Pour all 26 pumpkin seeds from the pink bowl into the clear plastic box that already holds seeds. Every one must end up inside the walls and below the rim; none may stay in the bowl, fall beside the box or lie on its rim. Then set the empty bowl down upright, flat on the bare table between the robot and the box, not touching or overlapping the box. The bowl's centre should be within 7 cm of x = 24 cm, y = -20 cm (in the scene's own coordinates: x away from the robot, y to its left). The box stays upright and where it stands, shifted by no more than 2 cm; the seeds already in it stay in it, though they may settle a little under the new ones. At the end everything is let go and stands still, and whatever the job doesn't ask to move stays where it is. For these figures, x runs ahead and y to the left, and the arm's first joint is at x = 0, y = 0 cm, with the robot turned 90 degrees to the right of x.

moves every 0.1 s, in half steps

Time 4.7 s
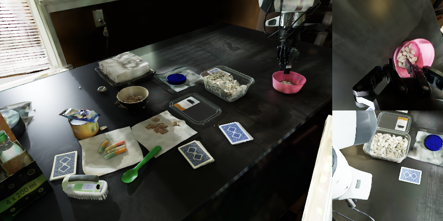C537 R616613457500597474500474403037e593476382

R494524504
R494524504
R495522502
R495516502
R495510502
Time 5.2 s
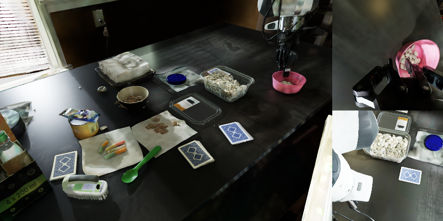C537 R616616457500597474500474403037e593478384

R493504501
R493502501
R495502502
R496500500
hold
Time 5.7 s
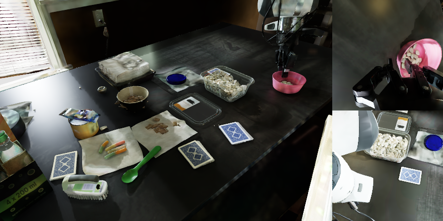C537 R615617458499597474500474403037e594478384

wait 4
R501496498
R501496498
R501496498
hold
hold
hold
R502498496
R502500496
R502500496
R502500494
R502500494
R502500496
hold
hold
hold
R501484498
R501470498
R502442501
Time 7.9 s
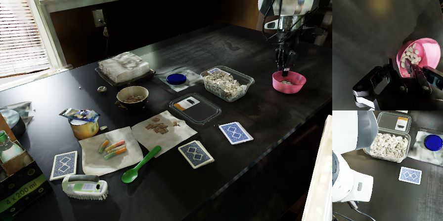C537 R615615458499597475501475403037e594477383

R501420498
R500406504
R497402512
R496452516
R497498516497504497500
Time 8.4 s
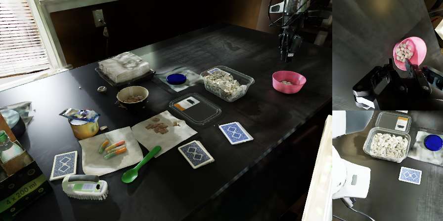C537 R615602460498597476502476403037e597471378

R500536515496504494500
R502542512494504493500
R498548514496504494500
R496546520497504497500
R493544521
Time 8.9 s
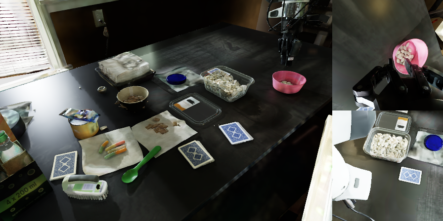C537 R616606459500596474503474404037e596473380

R492540523
R494538524502506501500
R494536524502506501500
R494536524502506501500
R492536523
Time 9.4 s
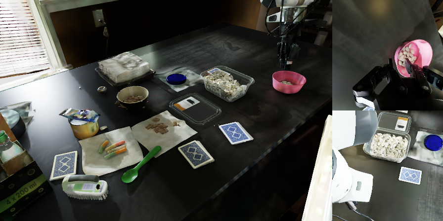C537 R616610459500596474502474404037e595476382

R492532523
R492526523
R493520521
R493518521
R493516521
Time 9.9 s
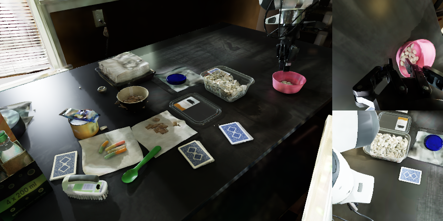C537 R616612460500597474501474403037e594477383

R495516517
R497512512
R499508508
R498502504
hold
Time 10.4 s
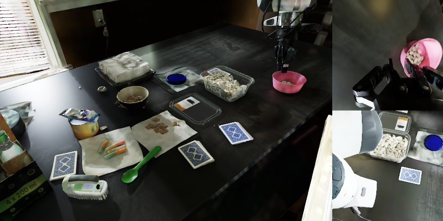C537 R615614462499597474500474403037e594479385

R499496497
R499496497
R500496496
R500496496
R500496496
R500496496
R500496496
R500496496
R500496496
R500496496
R500496496
R500496496
R500498496
R500498496
R500500496
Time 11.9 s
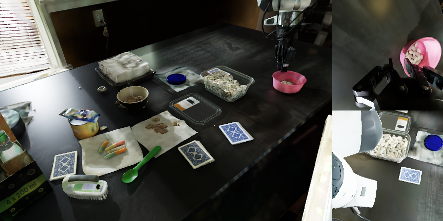C537 R615614462499597475500475403037e594479385

hold
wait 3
R501504494
R500510489
R500510489
R498512488
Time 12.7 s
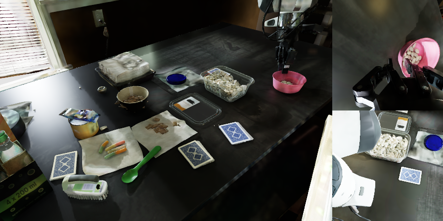C537 R616614460499596473499473404037e594479385

R498512490
R498514490
R498514490
R496512494
R496508498
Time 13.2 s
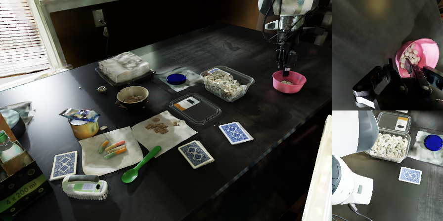C537 R616616458499596472499472404037e594479385

R497504503
R498504506
R498502506
R497502503
R497502501
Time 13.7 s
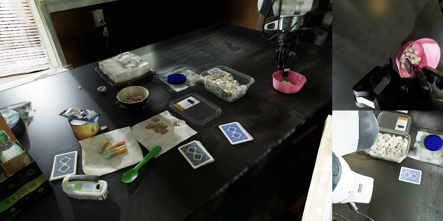C537 R615617458499597474499474403037e594478384

hold
hold
hold
hold
R502500501500498500463
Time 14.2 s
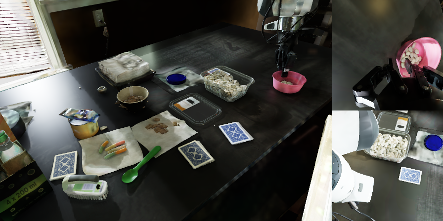C537 R615617458499597474499474403037e594478384

R504500502500498500463
R504500502500500500467
R504500502500500500477
R502498501500500500487
R502498501500500500495
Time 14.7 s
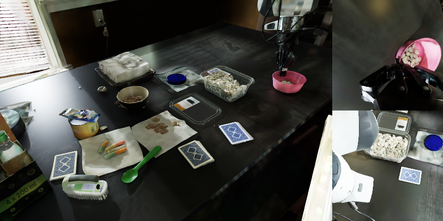C537 R615617458499597474500474403005e594478384

R502500501500500500495
R502498501500500500495
R500488500
R500476500
R493448501500504500495
R488420502498508499495
R477398499496516498495
R468386499496524498495
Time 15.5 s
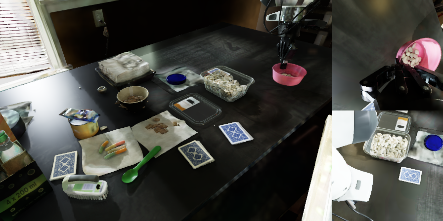C537 R613607460497597476497476403005e595474381

R466396499495528496495
R468412497495528496495
R482446497494520493495
R493472495494514493495
R503488493492508492495
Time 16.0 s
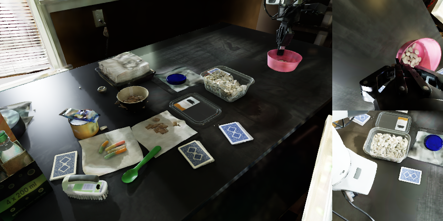C537 R608595461492597478486477404005e596468375

R508496492492506492495
R507496494492504492495
R506496496495504491495
R504496500495502491495
R503496503498502495495
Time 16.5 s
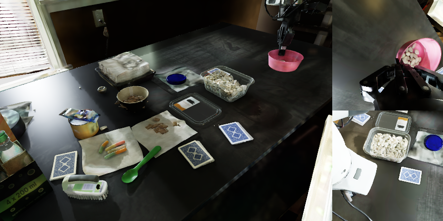C537 R609594460494597475483475405005e596468374

R500498504
R501502503
R504504502
R502504501
R502504501
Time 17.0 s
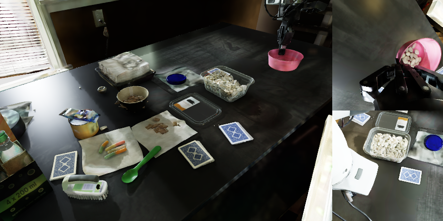C537 R609594460495597475483475405005e596468375

hold
hold
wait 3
R497496503504502500495
R493492506509504499495
R483482510521512496495
